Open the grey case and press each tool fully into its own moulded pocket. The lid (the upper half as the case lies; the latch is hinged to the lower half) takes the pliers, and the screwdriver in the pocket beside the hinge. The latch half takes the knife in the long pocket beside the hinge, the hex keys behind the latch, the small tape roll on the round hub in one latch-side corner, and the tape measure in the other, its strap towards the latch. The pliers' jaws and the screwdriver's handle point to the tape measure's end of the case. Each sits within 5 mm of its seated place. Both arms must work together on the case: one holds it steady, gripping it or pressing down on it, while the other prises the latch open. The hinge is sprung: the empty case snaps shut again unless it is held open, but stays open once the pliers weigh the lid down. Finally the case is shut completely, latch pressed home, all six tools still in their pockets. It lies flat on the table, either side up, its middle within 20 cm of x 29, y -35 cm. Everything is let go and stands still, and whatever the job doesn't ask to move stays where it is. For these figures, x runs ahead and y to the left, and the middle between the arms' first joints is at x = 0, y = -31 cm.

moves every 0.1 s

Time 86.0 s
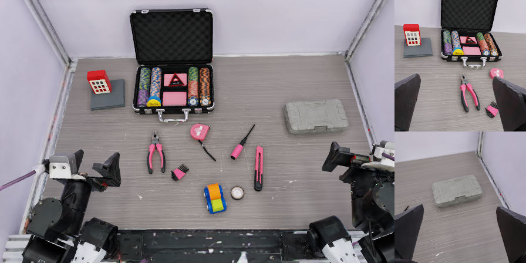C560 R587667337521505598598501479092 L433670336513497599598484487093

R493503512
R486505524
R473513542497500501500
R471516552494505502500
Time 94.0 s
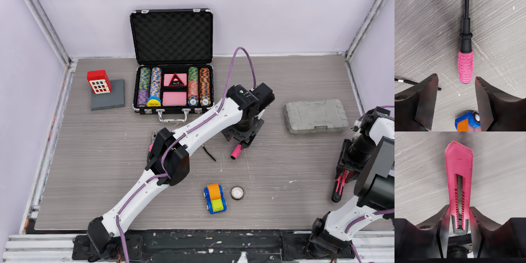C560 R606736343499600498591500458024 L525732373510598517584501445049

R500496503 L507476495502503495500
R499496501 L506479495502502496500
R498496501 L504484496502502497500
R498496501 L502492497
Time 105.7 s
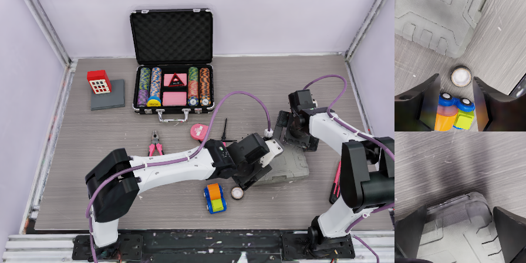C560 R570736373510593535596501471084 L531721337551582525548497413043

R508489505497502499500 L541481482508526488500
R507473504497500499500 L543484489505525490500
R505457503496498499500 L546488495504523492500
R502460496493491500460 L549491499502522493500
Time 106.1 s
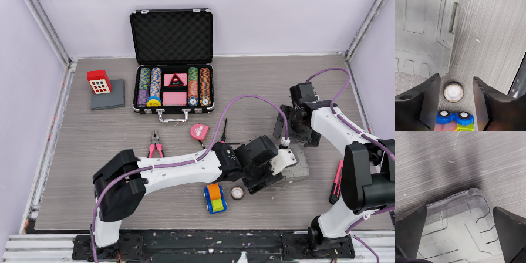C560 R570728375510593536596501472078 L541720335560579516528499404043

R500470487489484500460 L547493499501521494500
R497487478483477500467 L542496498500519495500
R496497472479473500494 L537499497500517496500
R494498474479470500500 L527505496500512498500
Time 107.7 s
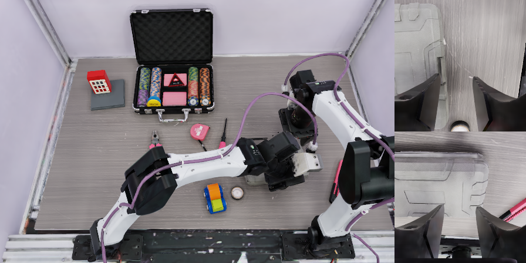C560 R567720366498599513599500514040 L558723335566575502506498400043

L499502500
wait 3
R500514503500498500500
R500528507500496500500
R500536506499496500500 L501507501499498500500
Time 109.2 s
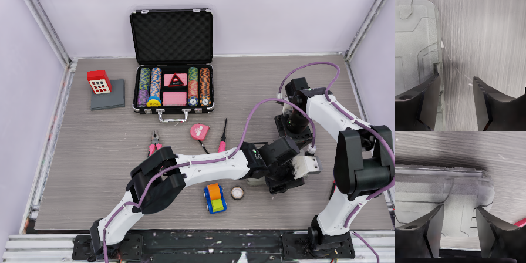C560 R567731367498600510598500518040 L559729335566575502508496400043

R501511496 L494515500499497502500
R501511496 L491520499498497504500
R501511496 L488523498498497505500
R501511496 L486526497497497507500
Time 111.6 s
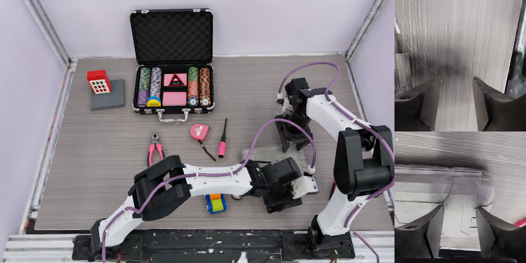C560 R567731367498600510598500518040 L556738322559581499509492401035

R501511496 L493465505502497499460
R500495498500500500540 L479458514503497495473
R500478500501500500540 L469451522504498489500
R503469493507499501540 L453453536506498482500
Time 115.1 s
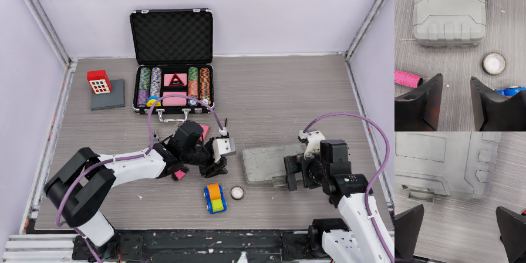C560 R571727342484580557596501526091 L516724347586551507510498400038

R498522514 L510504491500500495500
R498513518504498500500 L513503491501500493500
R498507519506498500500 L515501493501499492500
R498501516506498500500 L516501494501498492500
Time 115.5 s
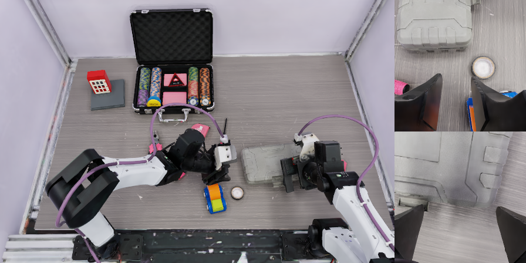C560 R571734344484583554596501527091 L518725342588547506507498400038

R498497513506498500500 L516502494501498492500
R498496509505499500500 L516502495501498492500
R498497506504499500500 L516502495501498492500
R499497505 L516502495501498492500
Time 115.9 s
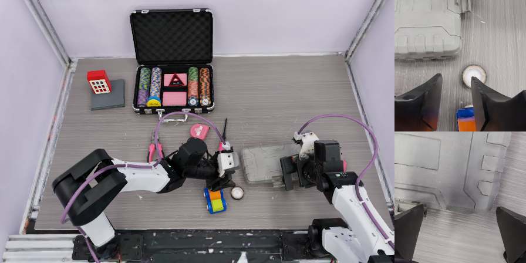C560 R571734346483581556596501528091 L522727338591542505507498400038

R499497505 L516501494501498492500
R498497504502499500474 L512499499501498493500
R499497503502499500474 L508498503501497495500
R499498502501499500482 L505497506501497496500
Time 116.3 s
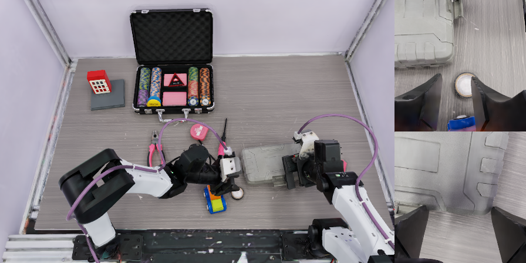C560 R571734346484580557596500528078 L525727336592538505506498400038

R498498501501500501488 L504498506501497497500
R498498501501500501488 L503500505
R498498501500500501488 L502501504
R499499501 L502502503
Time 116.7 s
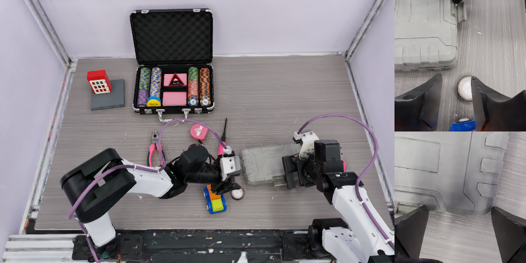C560 R571734346484580557596499528078 L525727337593536507508499400038

R499498501 L501501502
R498494499495501500490
R496489496490501500490
R497484498485502499490
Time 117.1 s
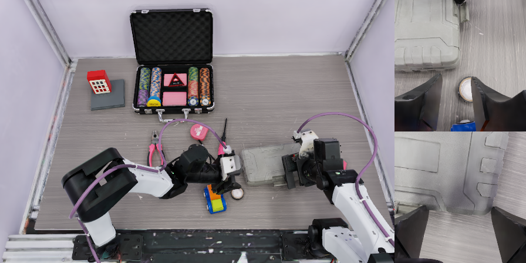C560 R570733346484583554596500529078 L526727337593536508509499400038

R498481500483502499490
R499482501482503499490
R500482502482502498490
R500482502482502498490
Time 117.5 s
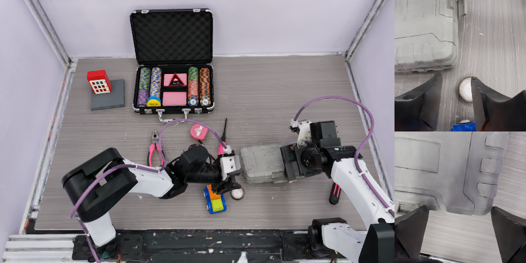C560 R570729348485591539596504528078 L526727337593536508509499400038

R501482502482502498490
R501483501483502498490
R501485500485501498490
R501487499486501498490
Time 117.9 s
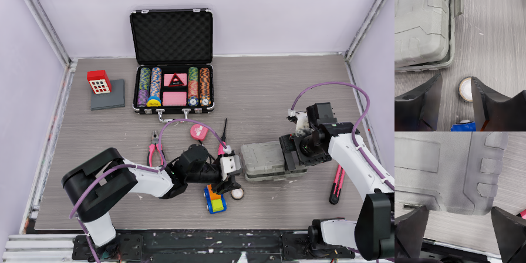C560 R569725351486596526596507526078 L526727337593536508509499400038

R501488498487501498490
R501488498487501498490
R501488497487501498490
R501489496489501498490
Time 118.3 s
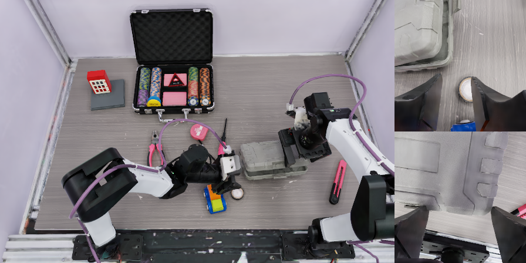C560 R569723352487598517596509526078 L526727337593536508509499400038

R501491494491501498490
R501493493494501498490
R501494492495501498490
R501495493495501499490
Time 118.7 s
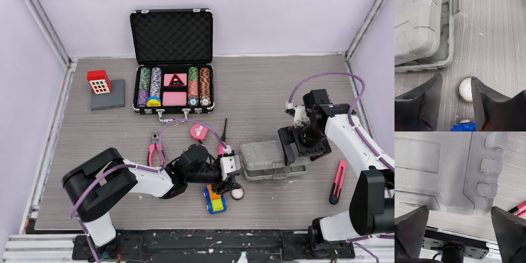C560 R569722353487598515596509525078 L526727337593536508509499400038

R501495493495501499490
R501495493495501499490
R501495494496501499490
R501497495497500499490
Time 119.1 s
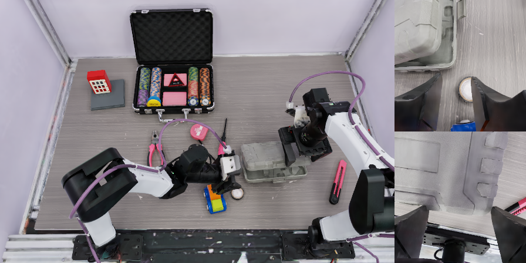C560 R569721352488599512597509524078 L526727337593536508509499400038

R501499497
R501500498
hold
hold
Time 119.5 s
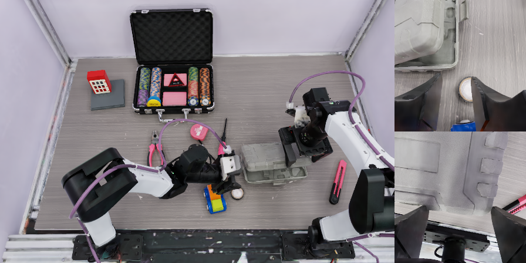C560 R570721351488599510597509524078 L526727337593536508509499400038

hold
hold
hold
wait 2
L510504501
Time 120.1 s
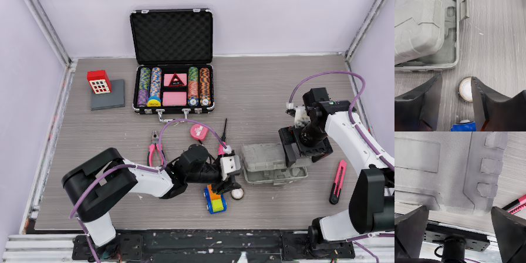C560 R570721351488599510597509524078 L526727337593536508509499400038

L519507503500501498500
L529509505
L536502510502500494500
R499496505493500499490 L531490512504498492500
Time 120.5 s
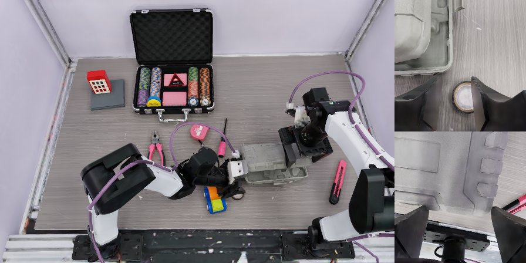C560 R570721351489599510597508524078 L530735336592540504506496400038

R499491510486500499490 L522483511504498492500
R496487514480500500490 L515479511504498492500
R496486512478500500490 L514478511504498492500
R497485506476501500490 L512480510503498493500
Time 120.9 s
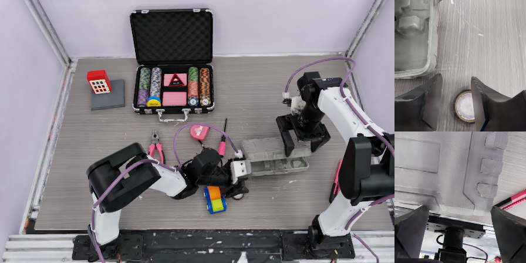C560 R570718359491599494597510523078 L533735337592538505507497400038

R497483501474501499490 L511482509503498494500
R497486495480501500490 L514487508502499497500
R498489487486501500490 L514494506501499502500
R499491481491500501490 L514503503500499506500
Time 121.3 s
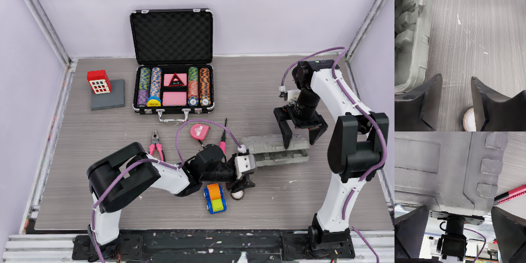C560 R569717363492598480597512521078 L538729340594533507508500400038

R498491482493500501490 L510515499498500512500
R498492486495501501490 L503527497497500515500
R498493488496501501490 L499532498497500517500
R498493488496500501490 L496534499497499517500
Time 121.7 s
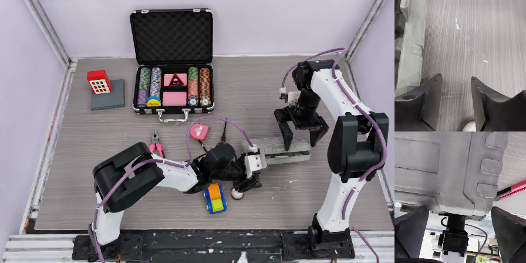C560 R569716361493597477597512520078 L542731339592539506508498400038

R498494490497500501490 L496533499498499518500
R498495493 L494527499499500514500
R498496494 L492521499500500511500
R497496494 L491516501500500508500
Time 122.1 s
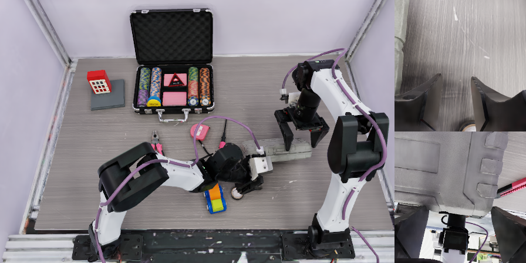C560 R570716361493597476597511519078 L543735339588547506507498400038

R497496494 L491515501500500507500
R497496495 L492514501499500506500
R497496495 L492513501499500506500
R497498494498499502490 L493512501499499505462
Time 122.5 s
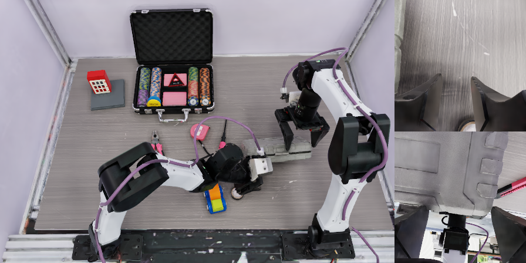C560 R570715361493597477597511519078 L542736338587549505507498400031

R498499494497499502490 L494510502499499504462
R498500496 L496508502500499503477
R501503502 L498503502
R504505506 L500498502
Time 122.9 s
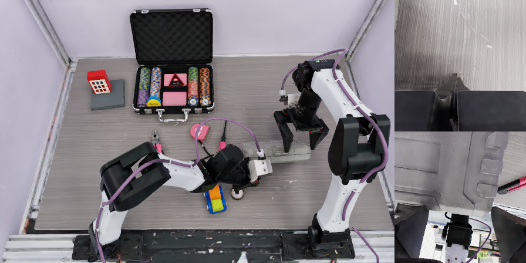C560 R568714358490596473597515519078 L541739338585552506508498400000

R504505506 L500497502
R504505506 L500497501
R504505506 L501497500
R504505506502500498514 L501497500
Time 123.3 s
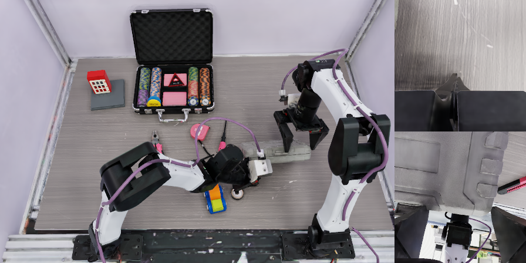C560 R568714358490596474597516519079 L541739339585552506508498400000

R504504505502500498514 L501497500
R504504505502500498512 L501497500
R503504505 L501497500
R503504505 L501497500
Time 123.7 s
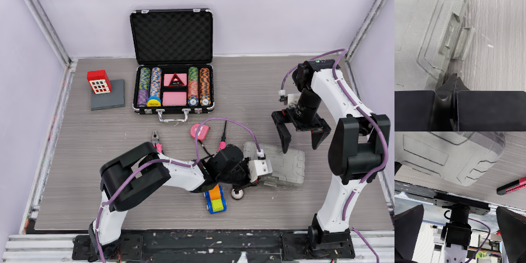C560 R568714358490596474597516520091 L541739339585553506508499400000

R502504505 L501497500
R502503504 L501497500
R502498490507501496500 L501497500
R503492477513502494500 L501497500
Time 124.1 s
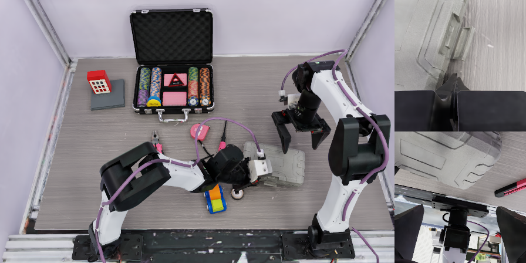C560 R569715357492597475597513521091 L541739339585553506508499400000

R503486466520503493500 L501497500
R501478469528503493500 L501497500
R498486481534503497460 L501497500
R497498491536504501460 L501498500
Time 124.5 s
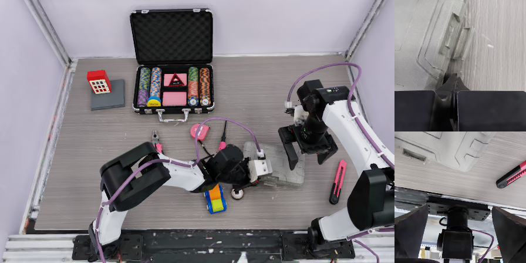C560 R569710343497600500597503523067 L541739339585553506508499400000

R495507501538504504460 L501498500
R493509508540504506476 L501498500
R490507513543503508481 L501498500
R489504516544502509492 L501498500
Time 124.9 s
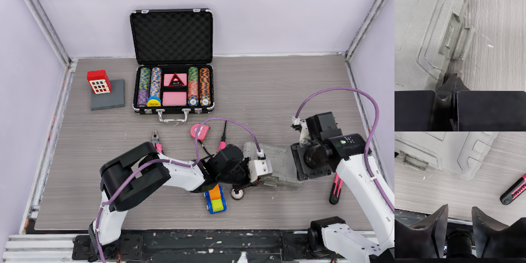C560 R569715337492593535597500522030 L541739339585553506508499400000

R489501517545502510500 L501498500
R488499517545502510500 L501498500
R490494519533503508500 L501498500
R493489520521504506500 L501498500
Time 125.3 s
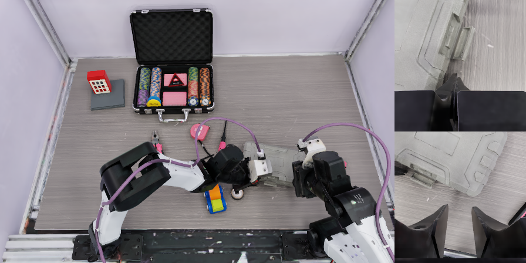C560 R566718336484573567597499524030 L541739339585553506508499400000

R496485521511505504500 L501498500
R498489518507504503500 L501498499
R498491514506503502500 L501498500
R498491513505502502500 L501498500
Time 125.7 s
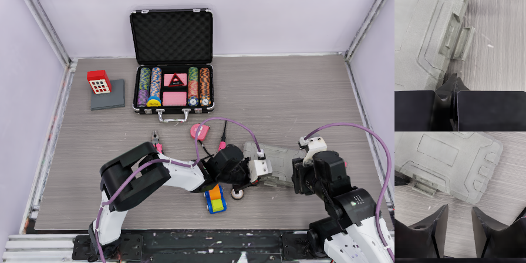C560 R566716339485570570598499522030 L541739339585553506508499400000

R498493511504502502500
R498495508503501501500
R499495505
R500496502
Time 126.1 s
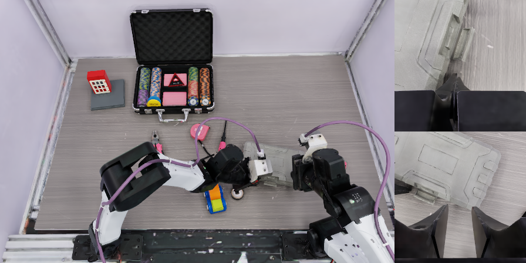C560 R565715341485568572598500521030 L541739339585552506508499400000

R500498500
hold
hold
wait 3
R500501498498502500540 L497495498500500499500
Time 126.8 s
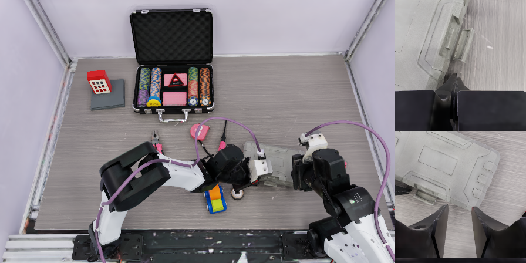C560 R565715341485567572598500520035 L541738339585552506508499400000

R499504497497504500540 L494489497500500498500
R499508495494508500540 L488479494500501495500
R499511493492511500524 L480475491500501494500
R501515492490514499519 L468485491499501494526
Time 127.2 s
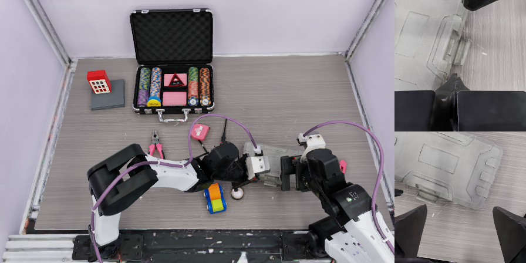C560 R564717340489570571599501515087 L539729338589545507507501400002

R503515492490516499509 L462494493498500494526
R504514492490517499500 L457503495497500494522
R504513492491517499500 L456507495497500493500
R504516497492514499500 L470507495498501495500
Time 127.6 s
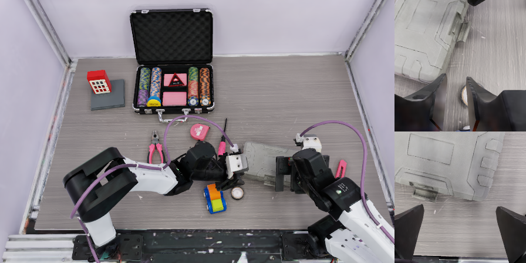C560 R564722338498577564600501502091 L527726338592538508508500400026

R504519502494510499500 L485505494498502497500
R505522508497506499500 L496505494
R505526512499502499500 L497509493
R505527511 L495511494497500502500
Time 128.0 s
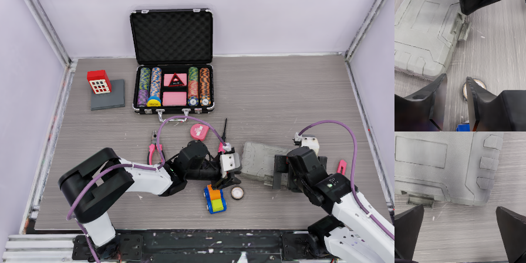C560 R565728340503579561600500495091 L526724339594534507507501400026

R503524509 L495512494497500502500
R500515506 L495512495497500502500
R500510503 L495511495497500503500
R500507500 L497509497
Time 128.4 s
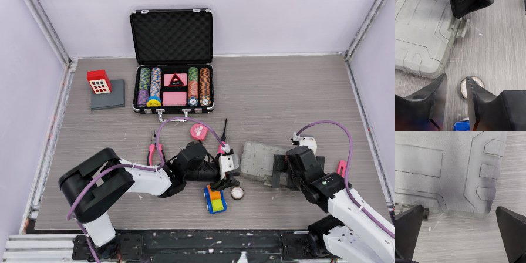C560 R565732342503579561600500496091 L525725338594535506507500400026

R501507498 L498507498
R502507497 L498507498
R502507497 L498506498
R502506497498499499474 L499506499
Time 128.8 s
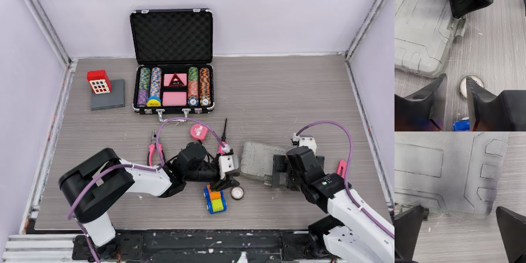C560 R565732343502579561600500496088 L525726337594535506507499400026

R501505497498500499474 L499505499
R501503498499500500481 L499505499
R500502498499500500488 L499503499
R500502498499500500488 L500502499
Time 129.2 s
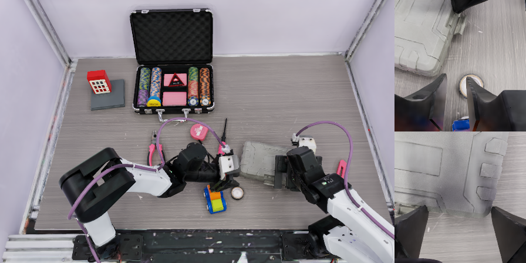C560 R565733343502579561600499497079 L524727337593536506507499400026

R500503498499500500488 L500501500
R500502498
R500502498
R503501500498495500490
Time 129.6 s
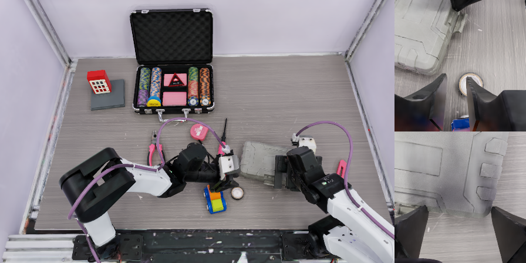C560 R565733343502579561600499497079 L524727337593537506507498400026

R506500501496489500490
R508499502495484500490
R508498502494480500490
R504495502493477500490
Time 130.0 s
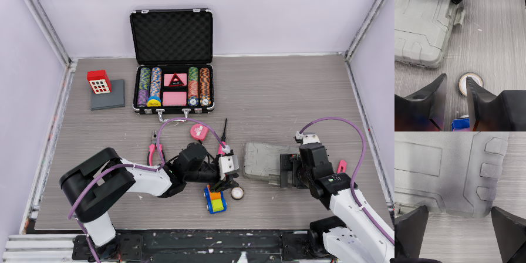C560 R569733344497581559600500506079 L524727337593537506507498400026

R503492503493476501490
R499487504489479501490
R496482503485483501490
R492478503482487501490
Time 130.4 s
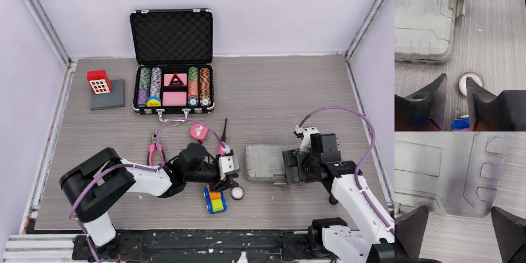C560 R571731347490587549598501520079 L524727337593537506507498400026

R492477502481491501490
R494477500480494501490
R495477500480496501490
R496476501480497501490
